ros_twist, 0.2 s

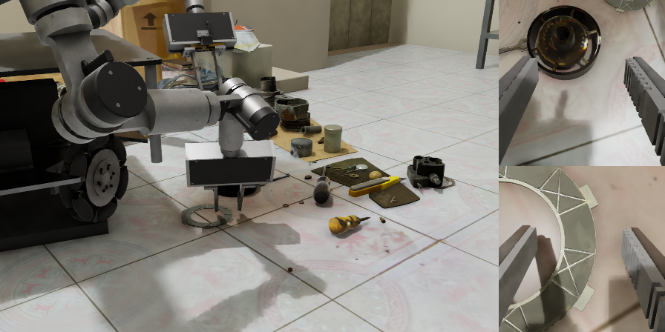R 297 -204 25, 16 46 -87, 95 -32 0, 40. L 353 18 225, -5 -56 -82, -100 8 0, 41. Camera -79 -1089 484, 40 84 -36, 90 -43 0

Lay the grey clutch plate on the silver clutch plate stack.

right_twist: {linear: {x: 0.003, y: -0.005, z: -0.014}, angular: {x: 0.00, y: 0.00, z: 0.00}}
right_gripper: {position: 0.039}
left_twist: {linear: {x: 0.000, y: 0.000, z: 0.000}, angular: {x: 0.00, y: 0.00, z: 0.00}}
left_gripper: {position: 0.041}
